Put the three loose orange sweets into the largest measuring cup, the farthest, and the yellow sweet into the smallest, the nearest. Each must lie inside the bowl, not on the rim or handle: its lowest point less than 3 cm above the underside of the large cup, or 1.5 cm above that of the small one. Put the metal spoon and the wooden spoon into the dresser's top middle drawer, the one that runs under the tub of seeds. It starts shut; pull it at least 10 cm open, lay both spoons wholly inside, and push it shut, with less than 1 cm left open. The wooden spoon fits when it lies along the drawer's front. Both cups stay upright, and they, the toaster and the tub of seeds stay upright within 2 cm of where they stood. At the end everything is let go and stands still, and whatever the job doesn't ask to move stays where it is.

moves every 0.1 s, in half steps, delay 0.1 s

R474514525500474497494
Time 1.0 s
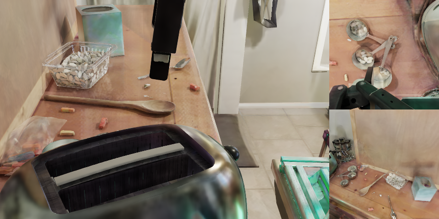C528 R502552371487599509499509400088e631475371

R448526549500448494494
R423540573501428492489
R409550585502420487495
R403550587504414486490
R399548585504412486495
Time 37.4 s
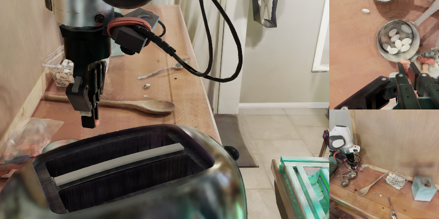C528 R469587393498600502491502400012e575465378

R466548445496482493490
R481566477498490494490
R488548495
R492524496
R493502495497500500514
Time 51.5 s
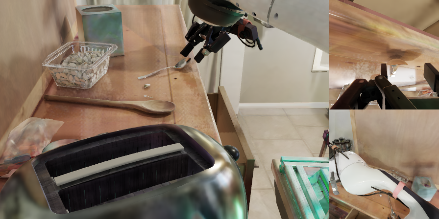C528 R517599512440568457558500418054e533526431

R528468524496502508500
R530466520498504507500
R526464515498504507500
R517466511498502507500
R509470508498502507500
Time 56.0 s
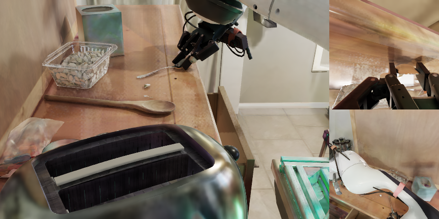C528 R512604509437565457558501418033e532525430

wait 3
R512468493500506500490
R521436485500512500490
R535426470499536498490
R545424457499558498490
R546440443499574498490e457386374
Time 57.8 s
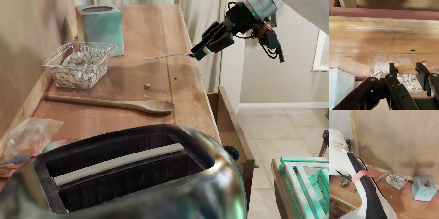C528 R522592501424565491513501401033e526506409

hold
hold
R501504502
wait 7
R506502495500522500490
R512502487500544500490
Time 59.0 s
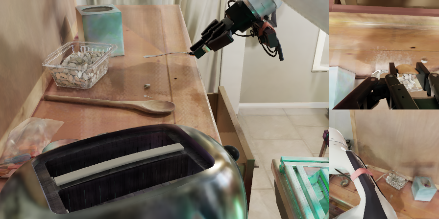C528 R522592501424565492511501401033e524505405

R518500475499562498490
R522492461499572498490
R527486454497576500490
R534484453498578501490
R545482454497576500490
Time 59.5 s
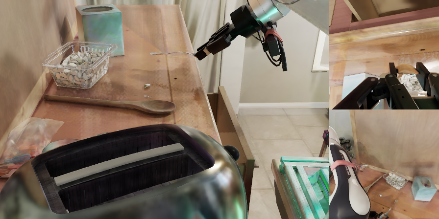C528 R526592499430567525469502405033e520503386

R553482458496576498490
R563478460493576495490
R570474465494574492490
R577474467491572489490
R582476470488572486490
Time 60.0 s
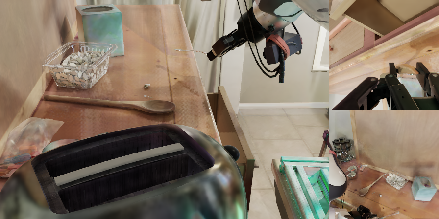C528 R536590492451571551428499431033e520502361

R579488475478564480490
R576502478465554474490
R558524488453532469490
R541542499445516465490
R520560512449490467490
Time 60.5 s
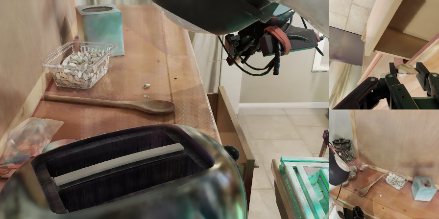C528 R548593486479587544410500456033e520506352

R504576517451470470490
R490582516464452478490
R480580514474436485490
R471572512486426493490
R465566508492422499490
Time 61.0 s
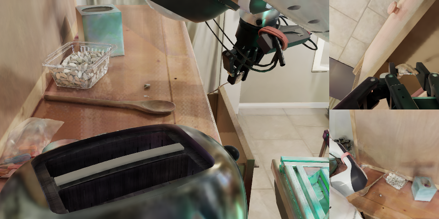C528 R548608487486597521425503434033e516507368

R460562508497420505490
R455560512502422512490
R453556513504430515490
R455554515506438516490
R455550515507450518490
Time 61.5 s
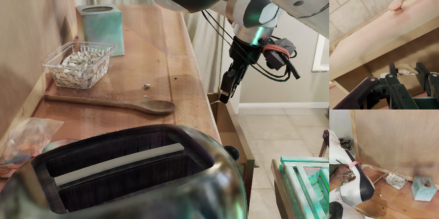C528 R541620488476596513460502408033e515508379

R455548515507458518490
R458544512507468518490
R459542511507474518490
R461540509506480516490
R464540510506482516490
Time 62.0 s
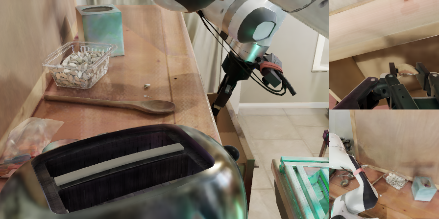C528 R534629489466593512477504403033e515510386

R467540510506486513490
R469540510505488512490
R472540510505490509490
R476542512504492507490
R479544512504494505490
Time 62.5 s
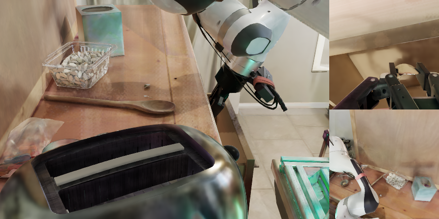C528 R528636489459590513481505402033e515512390

R485544513503496503490
R488544513
R488544513
R489544515
R489544515502498499490
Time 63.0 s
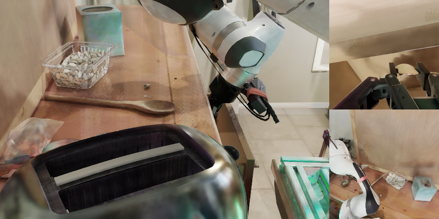C528 R524642489456589513481505402033e514516391

R492544515
R494542515
R496540517502500496490
R496540517
R497532515
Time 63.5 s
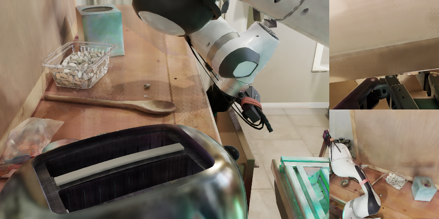C528 R521648489456589513480505402033e513520392

R502524514
R506516513500502497514
R507512515502502499514
R507510515502502499514
R507510512502500499508
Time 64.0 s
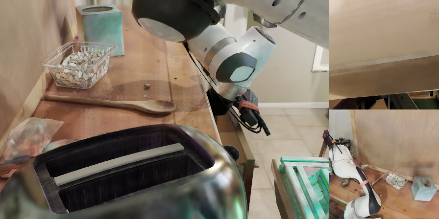C528 R521650490457589514480505402047e512522393

R504508507
R503506503
hold
hold
hold
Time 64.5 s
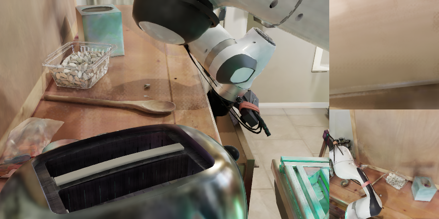C528 R521652491457589514480505402047e512523394

hold
hold
hold
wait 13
R513472497
R526448497499498498500
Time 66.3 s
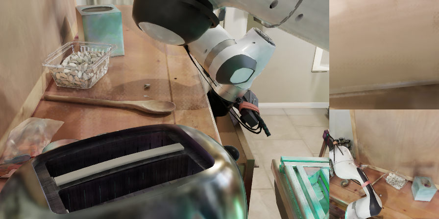C528 R522651491457589514480506402047e512522393

R536424496499496498500
R539410491496494498500
R541400486493494501500
R544394484490494501500
R551380483486494502510
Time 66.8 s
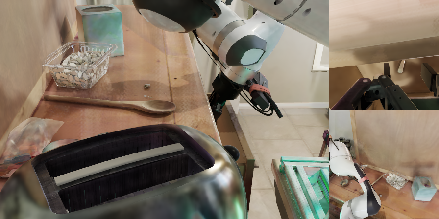C528 R530637493461591515483509402047e514515391

R555368482483496501510
R548352467484498506516
R537342451486500509508
R511340420489500515516
R492340394490500516509
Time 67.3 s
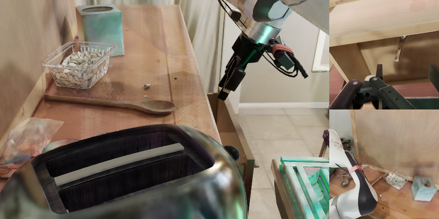C528 R541611490461591511485506401066e520503383

R453372372491498523509
R424404360492496528500
R401448358493494529500
R390474363493492529500
R383488374496492529500
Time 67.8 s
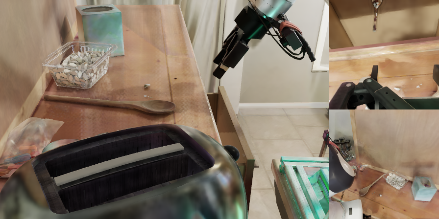C528 R529594468446584509488503401076e528492360

R381490381497494531500
R382490385499494530500
R383488386500494528500
R419486422501496520500
R455488456501498510500
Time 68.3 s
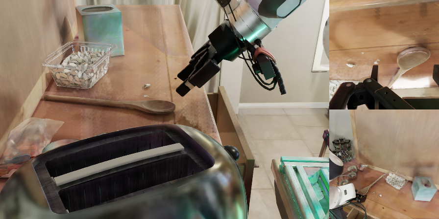C528 R507594446431572505494501400076e536492341

R484488490
R495488507
R495488510
R493488511
R495488510
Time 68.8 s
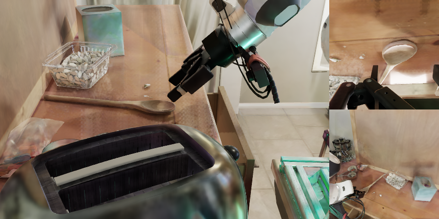C528 R505594444430571505494501400076e538493335

R494490508
R493492504
R493494501
R494496500
hold
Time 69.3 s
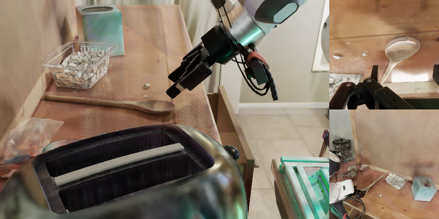C528 R505592445430571506493501400076e537494335

hold
hold
hold
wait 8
R487528500
R473554502
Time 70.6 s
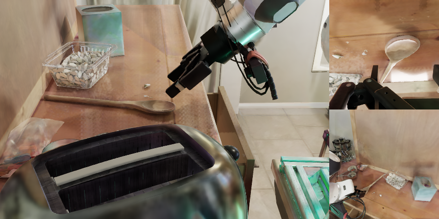C528 R505593445430571505494501400076e536495336

R464566504
R464566510
R470548515
R476534515505502503500
R483520514505502503500
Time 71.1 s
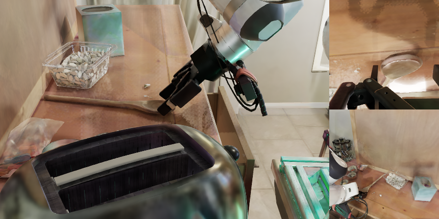C528 R499603444431572502495498400076e532496339

R488512513505502503500e507476523
R495506512507502502500e511474519
R496502511507504502500
R498500510507502502500
R499498508505502503500
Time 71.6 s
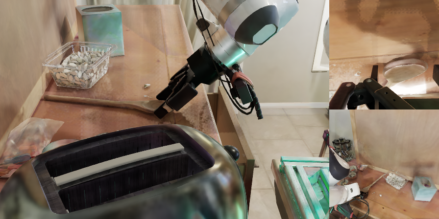C528 R498604445431572503494499400076e532495342

R498500504504502502460
R500500506504502502460
R500500506504502502460
R500500506504502502460
R500500506504502502460
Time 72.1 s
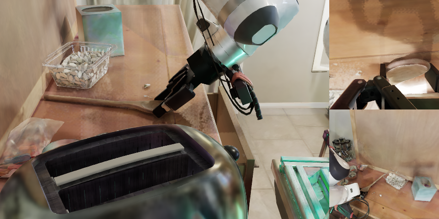C528 R498604445430572504494500400057e533494343

R498502501503502500460
R500502500500500500460
Re504494502
hold
hold
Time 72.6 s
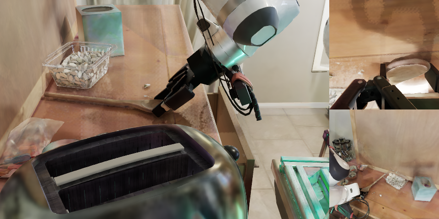C528 R498604446430571505493501400057e533493344

hold
R521480500500478500490
R542460504501458502490
R552424521500468506490
R552392543499488511490
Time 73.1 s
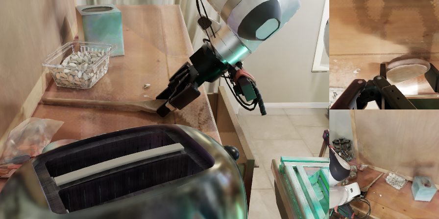C528 R502601446431572497507502400057e533491346

R561380553498506510490
R568384550498514507490
R591400552494516500490
R609416555492516494490
R582444535490512495490
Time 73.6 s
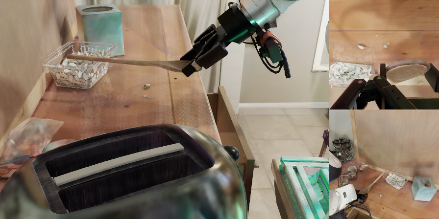C528 R518583459429570504499505400057e535487352

R547464518490506495490
R512480498490502498490
R495486488490498498490
R493488485492498499490
R493488485493498498490
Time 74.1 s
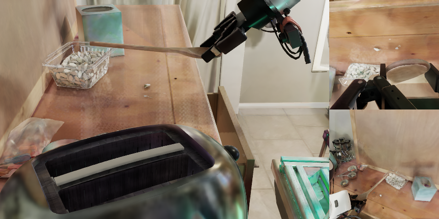C528 R524579462429570506495503400057e534487355

R497490490495498497490
R499492493
R502494496
R502496499
hold
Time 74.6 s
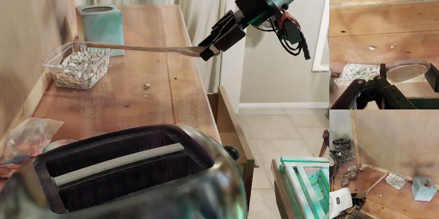C528 R523578461430572503496501400057e533488354

hold
hold
hold
R532498513499524498490
R562492527497546497490
R586492537499566493490
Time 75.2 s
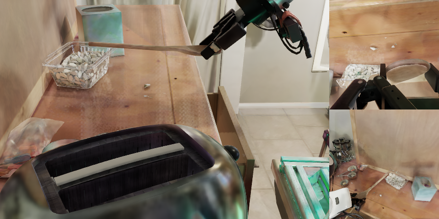C528 R526577463431572507489499401057e532490352

R594492541501576492490
R588496539501580489490
R581496537501582489490
R571496532501582489490
R563496528502584490490
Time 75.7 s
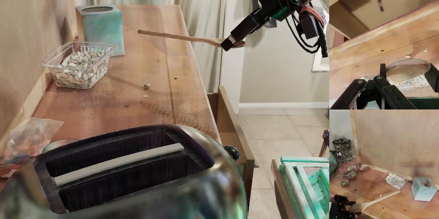C528 R541575470444576533445496416057e529498342

R553500523499584490490
R547504518499584490490
R540514516491580486490
R536520514484578484490
R529540510468558480490
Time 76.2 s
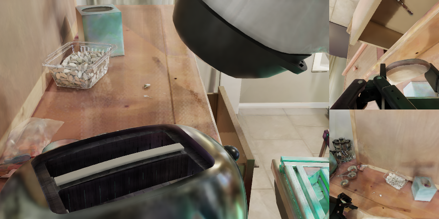C528 R546577472469582548412495452057e527511331

R521552509452538477490
R510566512442510478490
R503580516438490482490
R497592521446468485490e458422677
R490600522454450489490e471428671
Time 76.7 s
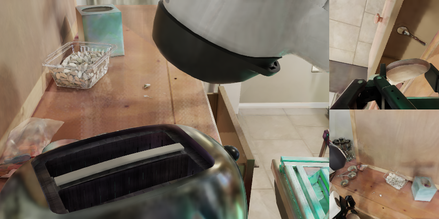C528 R549589471488597521408497462057e521513341

R483602520471434496490
R478600514484424500490
R472592510495420507490
R468586511505418512490
R463582518513420518490
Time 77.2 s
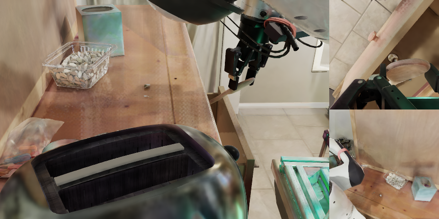C528 R547606471487599501432492427057e517506362

R461580522517422523490
R458574522518430524490
R457570523518438527490
R457564523519450526490
R456560522518458524490e506490563
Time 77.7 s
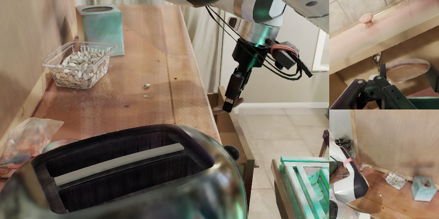C528 R541619473474597499470491405057e517505373

R456556519518470521490
R456554516517476520490
R458552515515482518490
R460550515514486517490
R465548514513492515490
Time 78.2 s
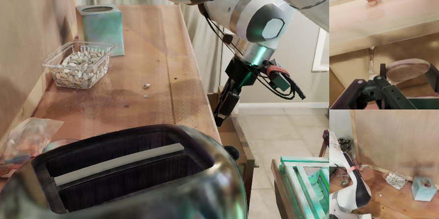C528 R534629474463593501486496401057e517506380

R468548514513496512490
R470548515512500511490
R475550513512502508490
R480550514512506505490
R483552514510508502490
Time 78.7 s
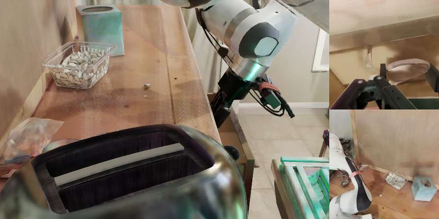C528 R528636474455589504487498401057e516508383

R488552513508508501490
R489552515507510499490
R492550515509510498490
R493550514509512498490
R493548514506514498490
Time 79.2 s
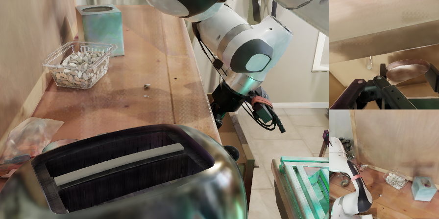C528 R524642474454588508482499402057e514512384

R495548512506514498490
R496546514505516496490
R498546513505516496490
R502536512505512496490
R506528510505510496490
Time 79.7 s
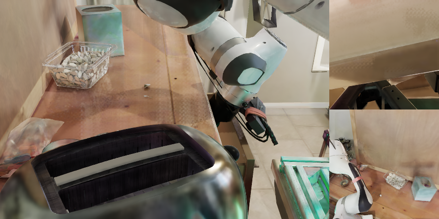C528 R521648474454588511477499403057e513515385

R510520512505508496514
R510518512505508496512
R510516512505506496512
R509516511505506496506
R509514508503504497500
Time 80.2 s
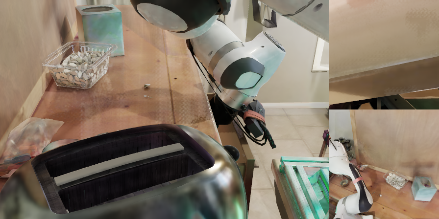C528 R521650475454588512474500403069e512516385

R507510505
R504506502
R501502502
hold
hold
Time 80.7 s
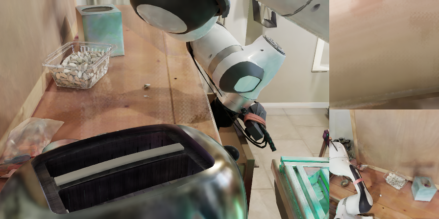C528 R522651476455588514473501404069e512517386

hold
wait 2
R512474498500492497500
R524450498499486496500
R534428497499482496500
R538412489495478497500
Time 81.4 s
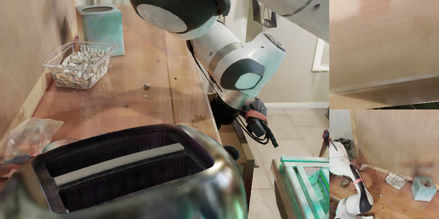C528 R525648478458590513478504403069e513515386

R539400481494482500495
R541394474493486501495
R551382470493492501483
R558374467490498501487
R579382473490500506475
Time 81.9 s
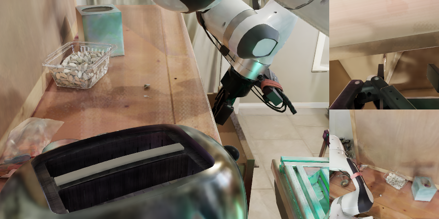C528 R535630481462592511486506401052e516508386

R596396477489500512485
R616434486491498521471
R631464494492494528480
R607526496490496532475
R577572498487498532481
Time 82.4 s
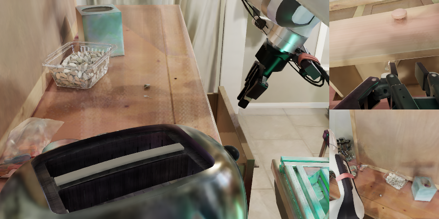C528 R558620483457590509487504401021e523502395

R530610498486496530482e544550651
R496630501486496527492
R469616500488496520490
R456598498489496512500
R441562495491496508500
